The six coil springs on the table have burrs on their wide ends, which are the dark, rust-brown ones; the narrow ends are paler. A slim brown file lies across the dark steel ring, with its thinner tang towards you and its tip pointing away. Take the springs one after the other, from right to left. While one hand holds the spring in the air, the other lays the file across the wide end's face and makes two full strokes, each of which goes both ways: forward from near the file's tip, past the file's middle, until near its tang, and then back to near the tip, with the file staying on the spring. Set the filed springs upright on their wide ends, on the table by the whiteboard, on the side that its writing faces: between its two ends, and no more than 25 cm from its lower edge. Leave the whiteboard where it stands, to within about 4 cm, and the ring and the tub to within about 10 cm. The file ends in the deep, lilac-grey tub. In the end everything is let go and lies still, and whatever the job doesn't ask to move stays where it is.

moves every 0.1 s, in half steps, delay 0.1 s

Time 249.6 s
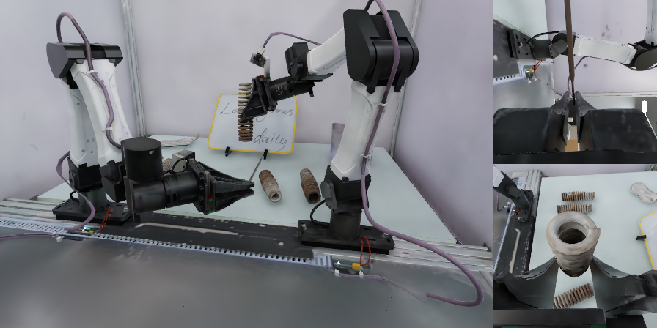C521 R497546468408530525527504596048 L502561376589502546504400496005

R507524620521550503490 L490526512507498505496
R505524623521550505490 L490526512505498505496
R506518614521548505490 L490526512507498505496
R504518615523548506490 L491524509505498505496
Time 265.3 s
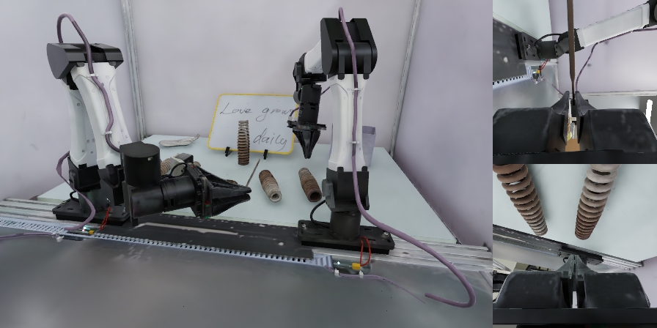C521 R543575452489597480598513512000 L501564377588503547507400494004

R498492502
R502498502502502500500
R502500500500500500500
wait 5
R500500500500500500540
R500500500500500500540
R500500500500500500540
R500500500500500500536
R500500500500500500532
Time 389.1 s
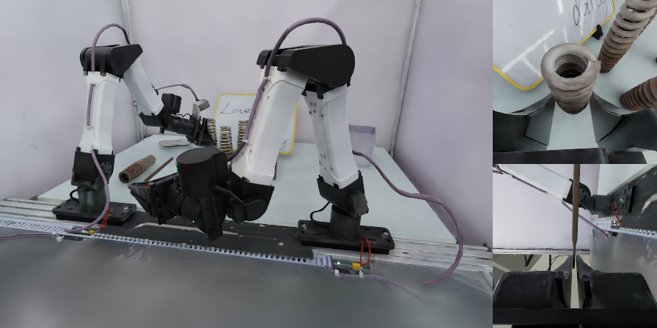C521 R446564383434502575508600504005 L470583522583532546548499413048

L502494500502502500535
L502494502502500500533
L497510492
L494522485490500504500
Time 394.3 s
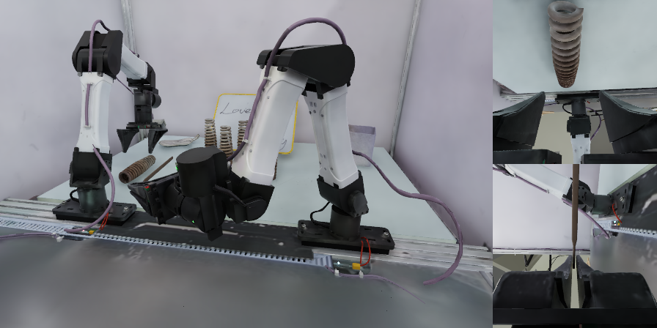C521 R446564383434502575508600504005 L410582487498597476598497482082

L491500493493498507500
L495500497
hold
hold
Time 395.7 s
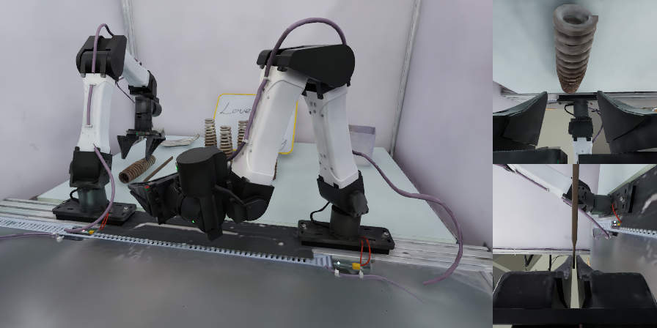C521 R446564383434502575508600504004 L409590486495596472598500481074

L497542505504510499500
L498540502504510499500
L498538500502510500500
L500534498502510498500
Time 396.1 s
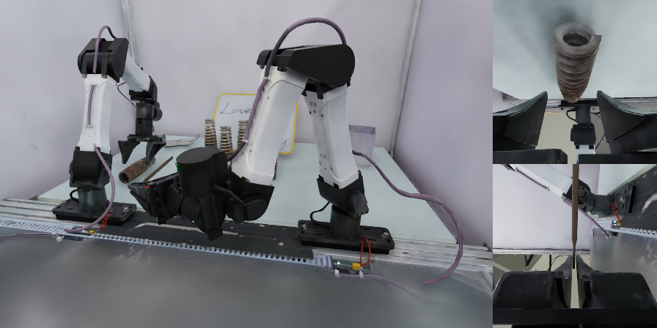C521 R446564383434502575508600504004 L408593487494596473598500479074

L500534498502510498500
L499534496500508498500
L499532496500508500500
L501526496500508500500
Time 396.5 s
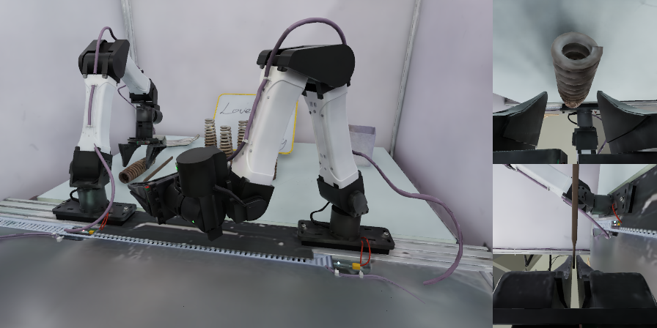C521 R446564383434502575508600504004 L408596487494596474597500477074

L501520496500508500500
L501516496500506498500
L501516494500506498500
L501516494500506498500
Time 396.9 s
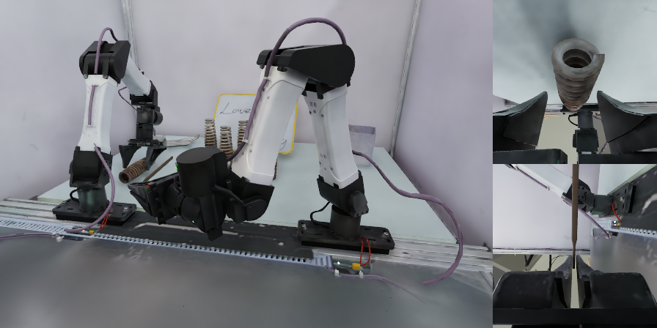C521 R446564383434502575508600504004 L408597487494596474597500477074

L501514494
L502508498
L502504502
hold
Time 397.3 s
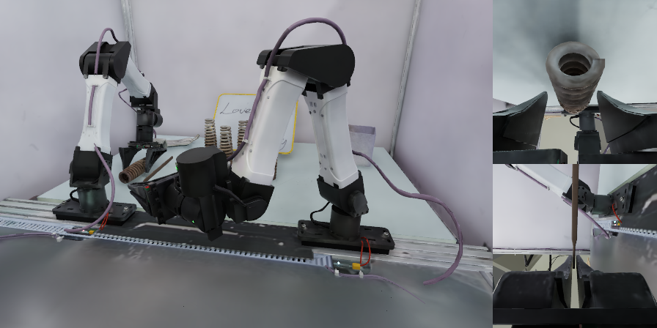C521 R446564383434502575508600504004 L408599487494596474597500474074

hold
hold
hold
L502498498498500500460
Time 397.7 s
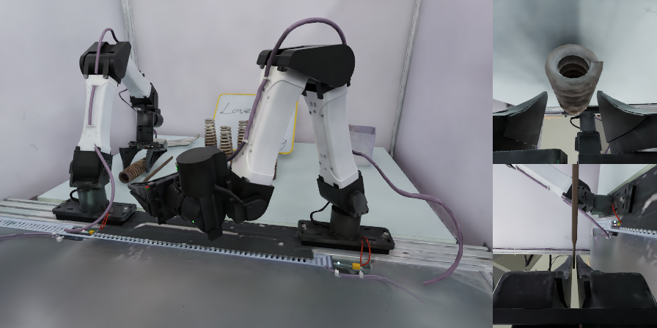C521 R446564383434502575508600504004 L408599487494596474597500474074

L502498498500500500460
L502498498500500500460
L500498498500498500460
L500498498500498500460
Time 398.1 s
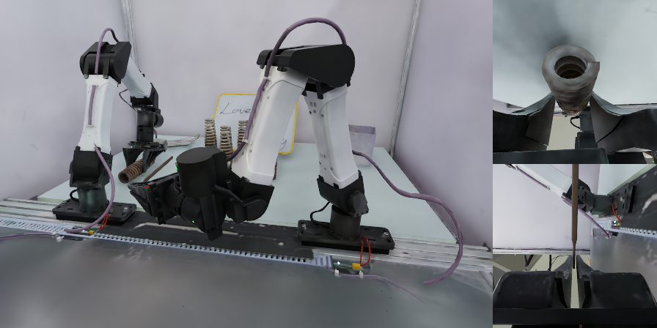C521 R446564383434502575508600504004 L408599487493596474596500474048

L500498498500498500460
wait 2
L500486498
L500476498
L500448498
L498420498
L505392495501504496490
L515370494507508491490
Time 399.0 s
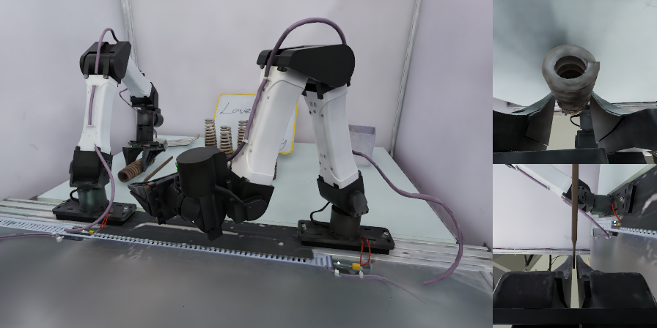C521 R446564383434502575508600504004 L408596487493596473596499474048

L522358486508512487490
L520382483506510487490
L530392475507518479490
L541402467509524470490
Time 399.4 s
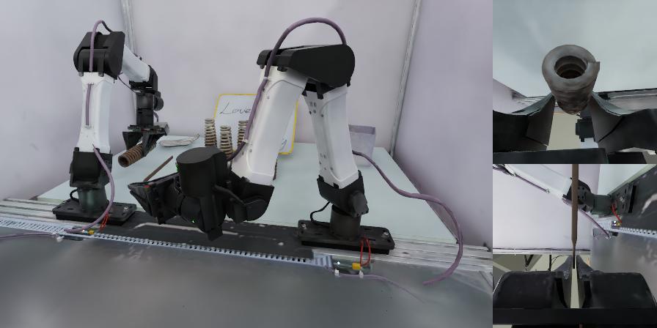C521 R446564383434502575508600504004 L411583487496598478595497470048

L538418470508522474490
L548416468513526468490
L551420466514528463490
L559424460515534457490
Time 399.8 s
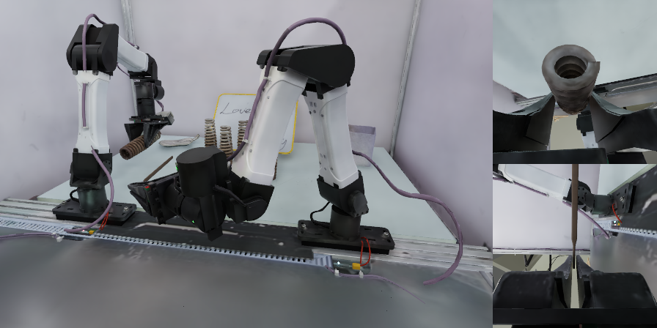C521 R446564383434502575508600504004 L416575484506598483590488458048

L566426455517536455490
L569432451517538453490
L571436452517538451490
L572440456517538451490
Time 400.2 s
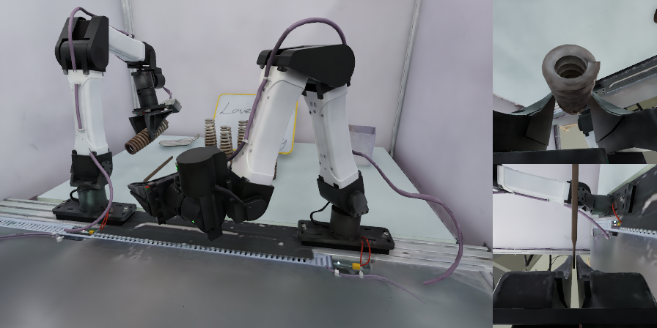C521 R446564383434502575508600504004 L424567479521597489578477442048

L572440458518538449490
L574440458520538448490
L577440460522538446490
L579440463523538444490
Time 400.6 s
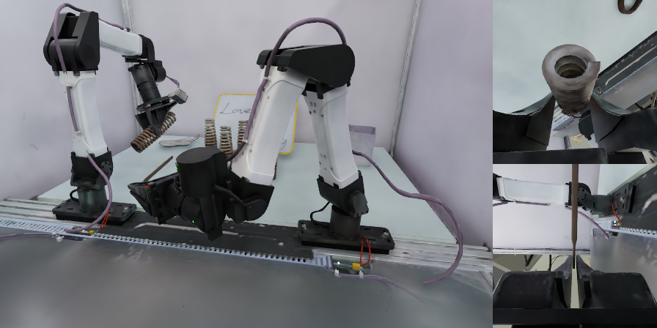C521 R446564383434502575508600504004 L432562473536593490562468428048

L582440467523538442490
L584440468525538441490
L584438470525538439490
L586434470527538437490
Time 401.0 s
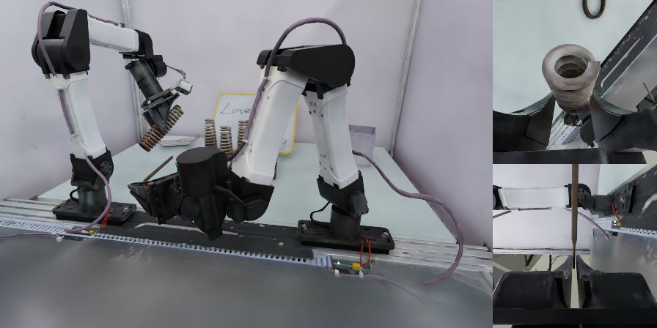C521 R446564383434502575508600504004 L440558467551586489543464417048

L586430470527538437490
L586430470528540435490
L586428468528540435490
L584426468526540433490
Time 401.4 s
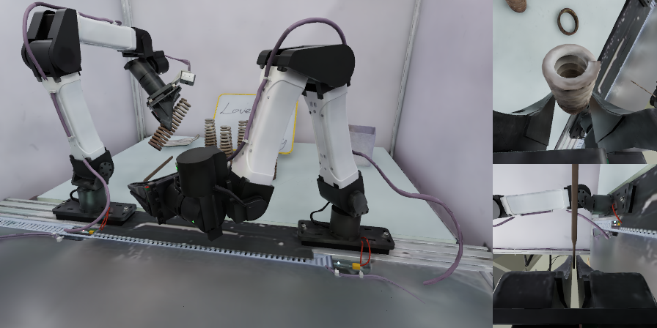C521 R446564383434502575508600504004 L449554461564576485521464409048

L584422468526540433490
L584418468528542431490
L584418467527542429490
R499500522500506500496 L581414463527542429490
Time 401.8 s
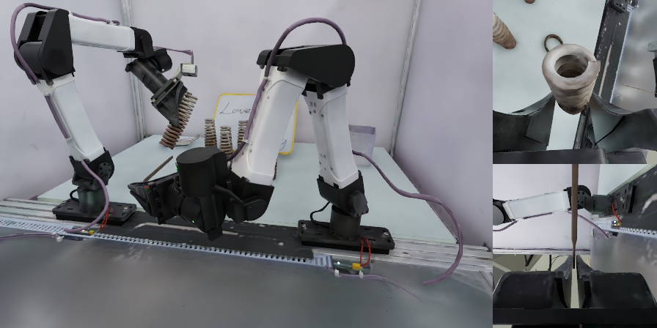C521 R446564383434502575508600504004 L457550457574564479499470405048

R499500543500510500496 L579412463527542427490
R501500569500518500496 L574410466526540431490
R502500591500524500496 L566412469524538433490
R503500597500526500496 L560414472520536436490
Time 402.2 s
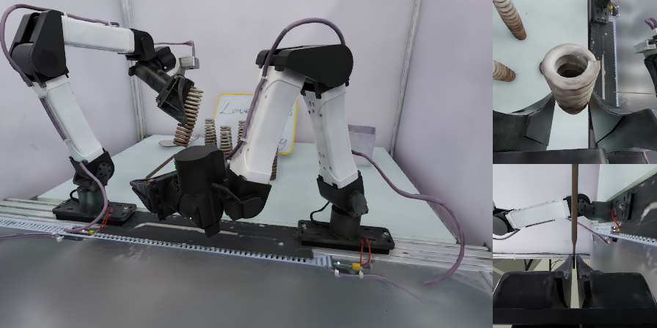C521 R446564390439502579508600503004 L464546452581552471480479404048

R509500596500524500496 L553418473519532440490
R511500593500524500496 L547420474518530445490
R514502591500524500496 L541422475516528449490
R518502590500524500496 L533426479515522453490
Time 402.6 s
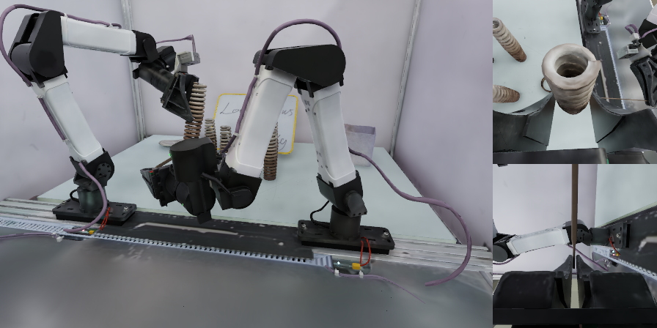C521 R447563406451502587508600502004 L469544450583543466468486406048

R523500592500524500496 L526430484512518460490
R524502589500524500496 L522434486510514462490
R528502589500524500496 L518436487509514466490
R529502580500522500496 L518438487507514468490
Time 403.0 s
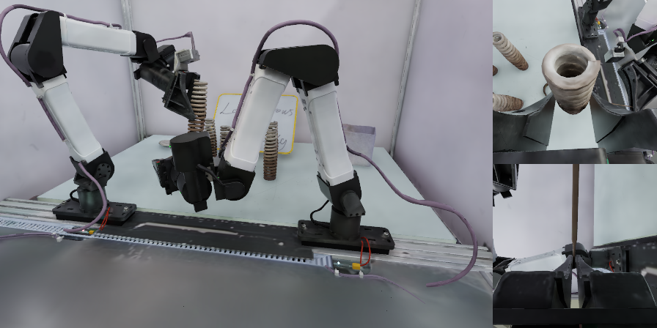C521 R450563420462502593508600501004 L470543449584541464466490407048

R527502571500520500496 L516440485507514468490
R525502557500516500496 L516442485506512471490
R518502540500512500496 L514446488506510473490
R517502534500510500496 L513456490503508479490
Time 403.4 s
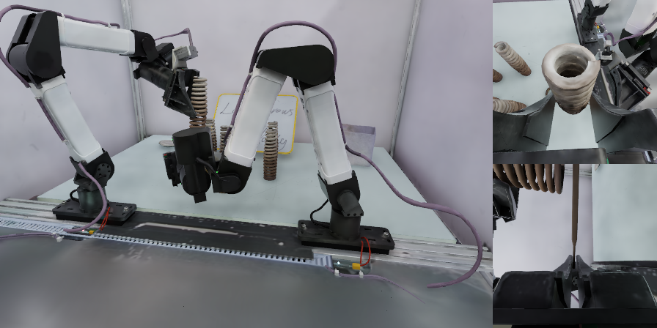C521 R453563429471502596508600500004 L471539449586535463462495407048

R517502530500508500496 L509470494498506486490
R517502530500508500496 L506482497497504492490
R517502528500508500496 L504492499
R516502524500508500496
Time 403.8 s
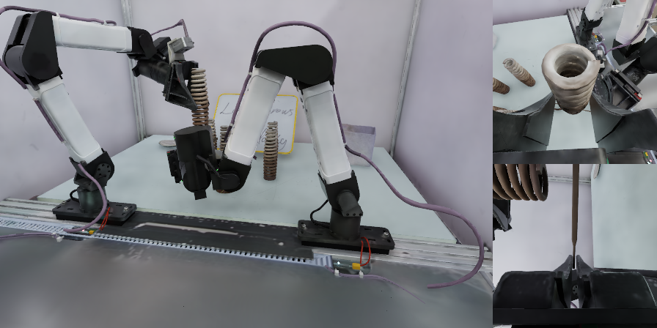C521 R454563433475502597508600500004 L472534447587529461459499409048

R516502522500506500496 L501506504
R516502524500506500496 L501508504
R514502522500506500496 L501508504
R512504514 L498506502
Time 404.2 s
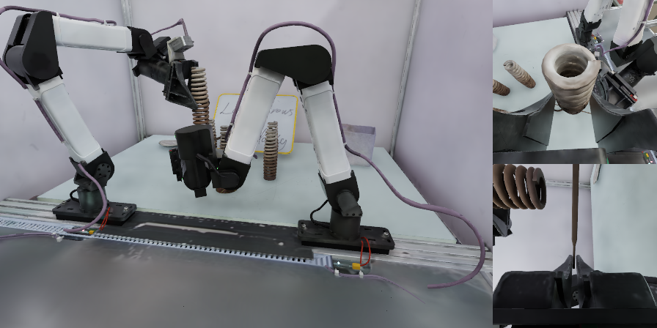C521 R456563436477502597508600500004 L472535447587529460459499409048

R509504509 L498506502
R507504505 L498504500
R507504505 L498504500
R507504505
R507504505 L498504500
R507504505
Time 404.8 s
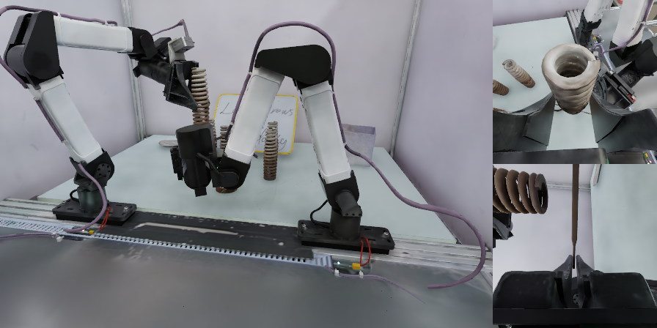C521 R456563436478502598507600500004 L472535448587529460459498409048

R507504503
R504506501
R504506499
R504504499
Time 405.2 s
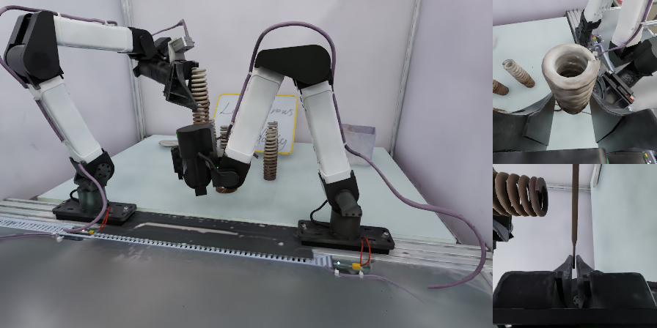C521 R456563437478502598507600500004 L472535448587529460459498409048

R502504500
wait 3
R490486475501492504496
R478470451499486508496
R480472452499486508496
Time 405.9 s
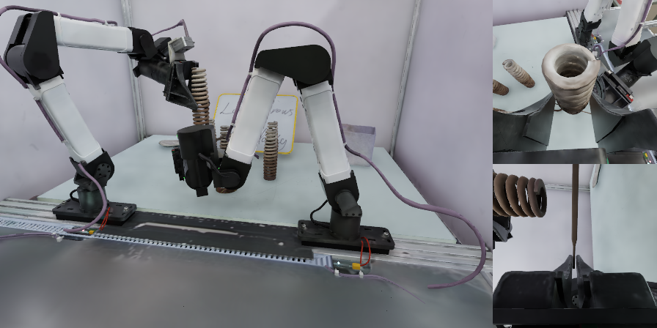C521 R456563436478502597507600500004 L472535448587529460459498409048

R477466443500484510496
R479472447499484508496
R479476445499486508496
R482474448499486508496
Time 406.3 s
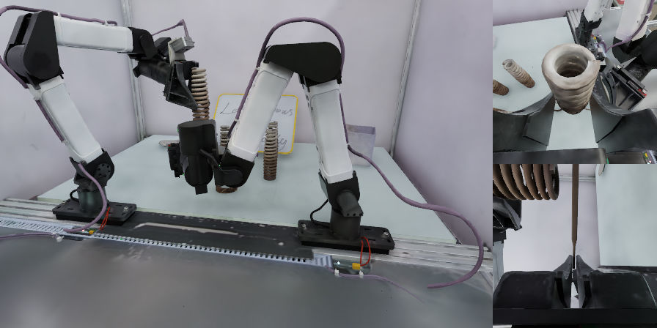C521 R454558429470501595502600500004 L472535448587529460459498409048

R483478456499488506496
R486480464499490506496
R488484474499494504496
R489480469499492506496
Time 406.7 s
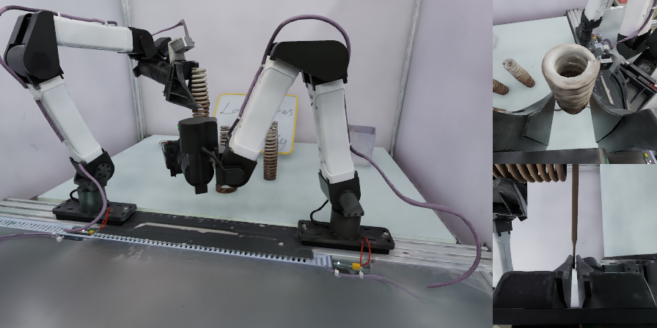C521 R453555424466500594499600500004 L472535448587529461459498409048

R488472463499490508496
R489474467499492508496
R490480475499494506496
R492488485
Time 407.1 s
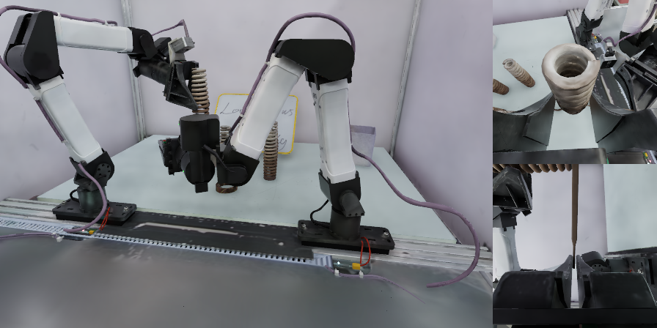C521 R452553421463499593497600500004 L472535448587529461459498409048

R492490487
R492490487
R492490487
R492490489
R493490491
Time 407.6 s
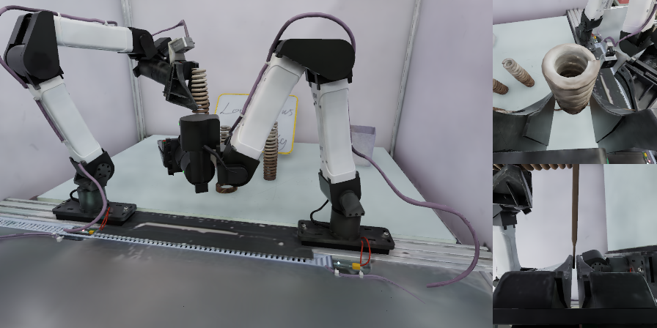C521 R452553420462499593497600500004 L472535448587529461460497409048

R495490497
R496490499
R498490498
R498492500
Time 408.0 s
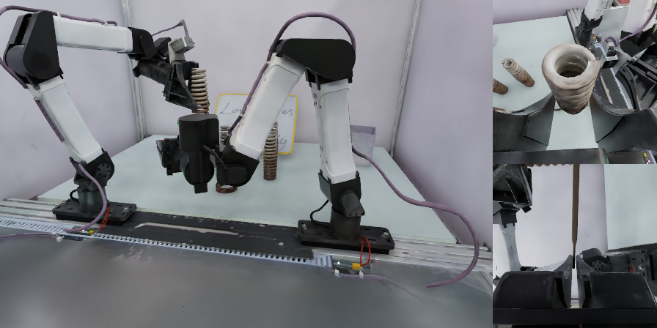C521 R451553420462499593497600499004 L472535447587529461460498409048

R498494500
R498494500
R500494500
R500496500
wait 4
R508498525500506500496
R516500552500514500496
R526500577500522500496
R536502598500528500496
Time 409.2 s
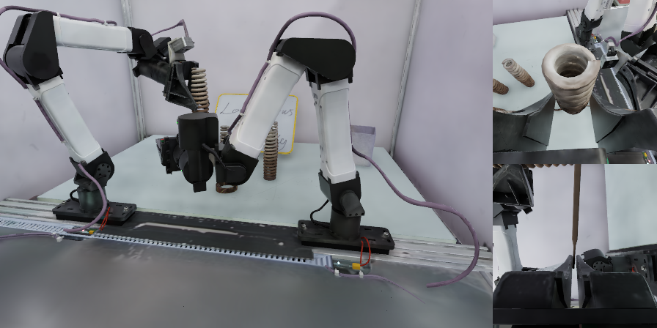C521 R452552423465499594496600499005 L472535447587529461459498409048

R541504603500530500496
R532504574500522498496
R536504573500522498496
R543502578500524500496 L498504498497500505490
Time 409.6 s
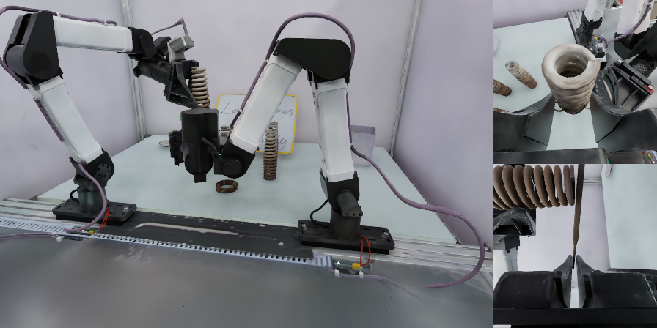C521 R456552434475499597497600500005 L473534448588528461459501409048

R551500589500528500496 L498504498495500505490
R544500576500524502496 L498504498497500505490
R537498553501520504496 L498506498495498505490
R509494505501504506496 L498506500497498505490
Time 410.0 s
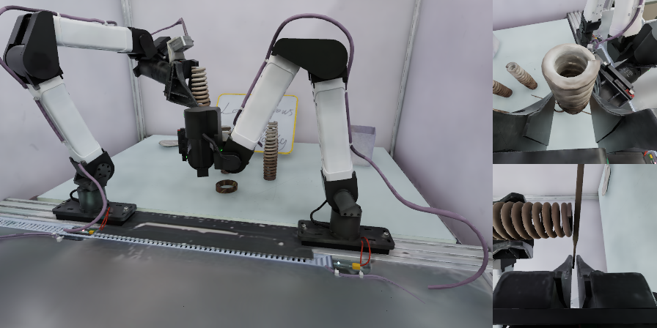C521 R460553444484500599499600500005 L473534448587528460458501409048

R491492469501494508496 L498506500497498505490
R488492465501494508496 L498504500497498505490
R479492447501488508496 L498504502
R476492435500484510496 L502502510
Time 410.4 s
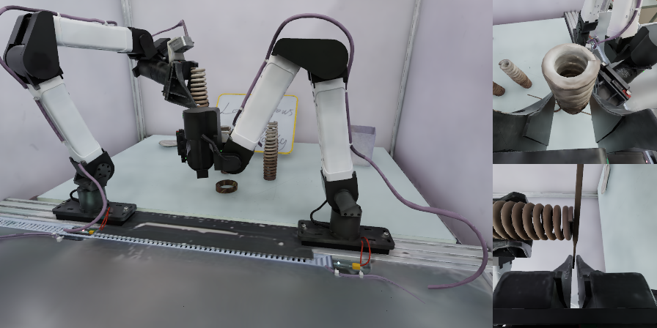C521 R459553440481500598501600500005 L472535446587528458459493409048

R467490422500478510496 L506502515512498498490
R476492441500484510496 L506500513512498498490
R481492442499484508496 L506496511512500496490
R480494438499484508496 L506494511511500494490
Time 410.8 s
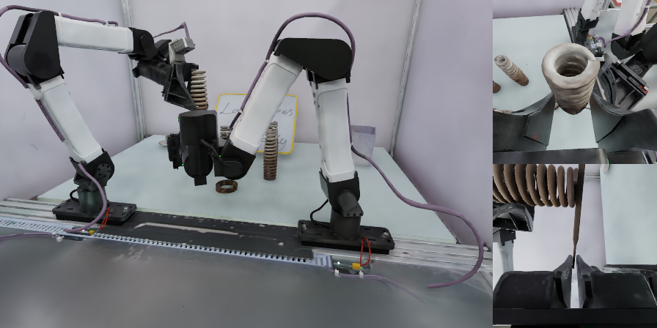C521 R454553429471500596500600500005 L472536446586530459460492409048

R480494436499482508496 L506494509511500494490
R486494450499486506496 L505492507509500494490
R494498475499494504496 L502492502503502495490
R507500519500506502496 L502492498
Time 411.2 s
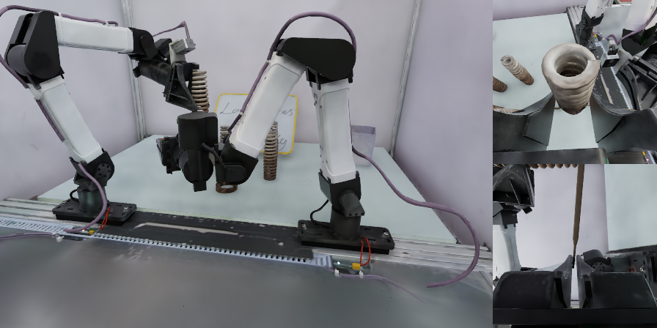C521 R451552420462499593497600499005 L472536448587531461460497408048

R516500548500514502496 L499492494
R528502577500522500496 L499492494
R537502595500528500496 L499494494
R543504607500532500496 L496496490492500501490
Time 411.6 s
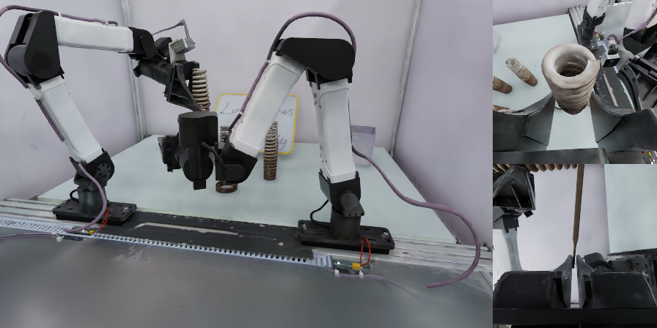C521 R453552426468499595496600499005 L473535449587531462460501409048

R535504578500524498496 L496498490492500501490
R538504575500524498496 L496500488490500502490
R545502578500526500496 L494502489490500504490
R551502589500530500496 L494504489490500504490
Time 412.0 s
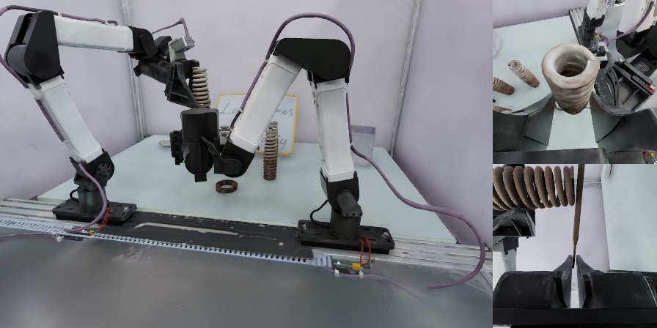C521 R457552437477500597497600500005 L473534449588530462459502409048

R546500574500526502496 L496504490492500503490
R537498553501520504496 L495506493494500503490
R511496504501506504496 L495506495494500503490
R491494471501494506496 L497506496
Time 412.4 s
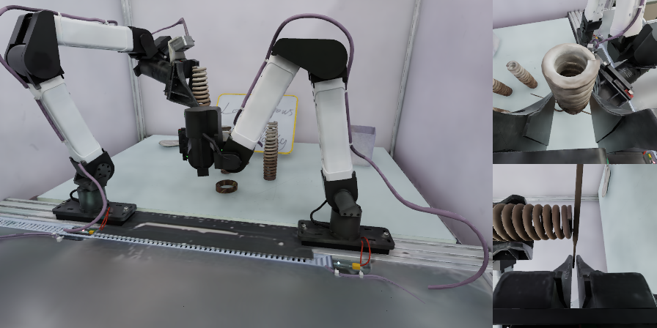C521 R460553444484500599499600500005 L473534448587529461459500409048

R489494467501494506496 L497508496
R480494449501488506496 L498506498
R476494439501484508496 L501504506506500499490
R473494429499482508496 L504504512510500498490
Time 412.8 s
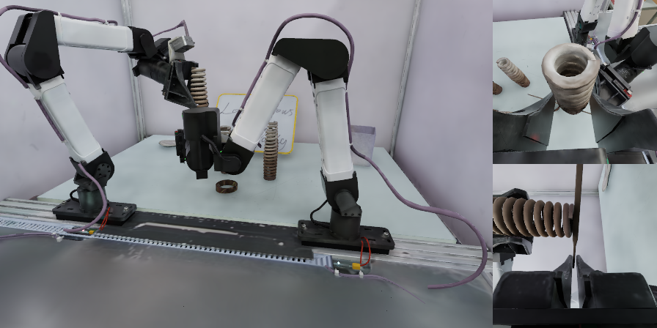C521 R457553437478500598499600500005 L472534446587528459459493409048

R476496441499484506496 L506504511512500498490
R484498452499488504496 L506504511512500498490
R490498465499490504496 L506502511510498496490
R491498467501492504496 L506500509508500497490
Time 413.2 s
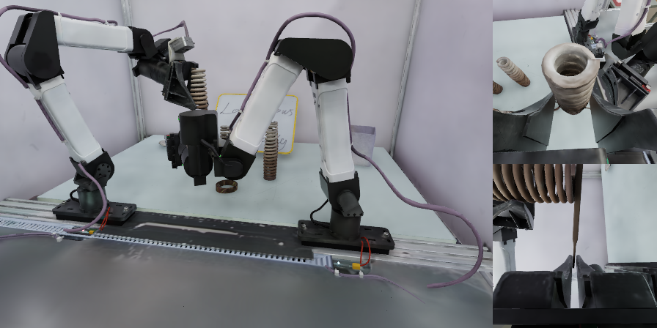C521 R453553428469500595498600500005 L472535447587529459459494409048

R493498471501492504496 L505498507508500497490
R494498475501494504496 L503496506
R495500479500494502496 L503496504
R495502481 L500496502
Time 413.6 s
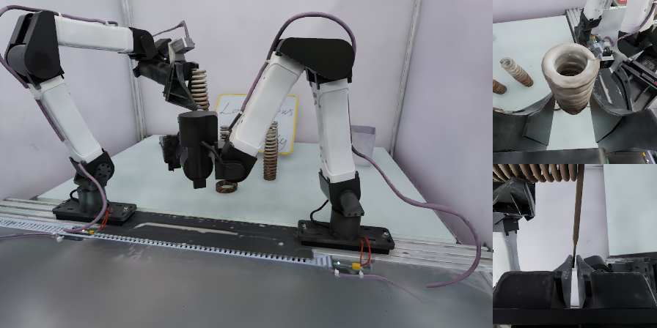C521 R452552423465499594496600499005 L472535448587529460459497409048

R495504483500496500496
R495504483500496500496
R498504486
R499504492 L500496498
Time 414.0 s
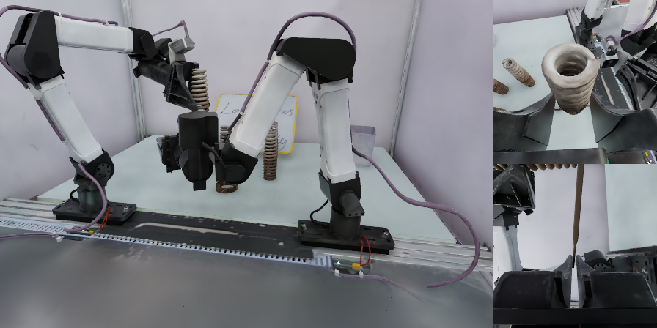C521 R451552421463499593496600499005 L472535448587530461459498409048

R500504498 L500496498
R500504500 L500496498
R502504502 L500496498
R502504502 L500496498
R502504500 L500496498
R502504500 L500496498
R502504502 L500496498
R502506502 L500496498
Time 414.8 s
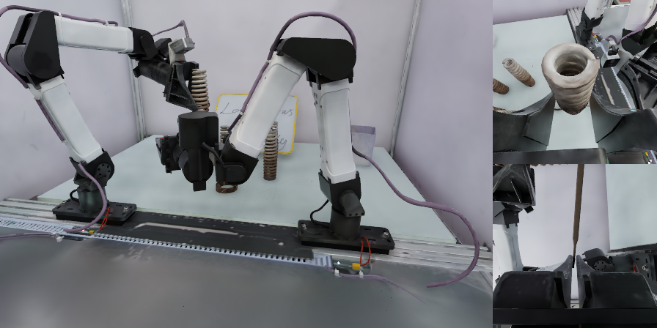C521 R451551420462499593495600499005 L472535448587530461459498409048

R500506502
R500506502
R500508502
R500508502
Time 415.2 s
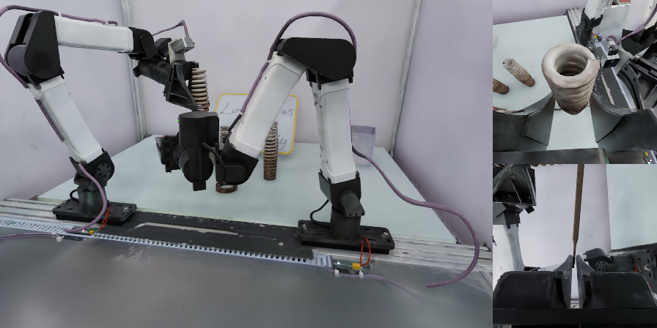C521 R451551420462499593494600499005 L472535448587530461459499409048

R498526500500500490496
R494546501502500486496
R494558501503500481496
R494566501502500477496
R502552512501500482496 L498490514501494496490
R512536524499502484496 L495484531503486493490
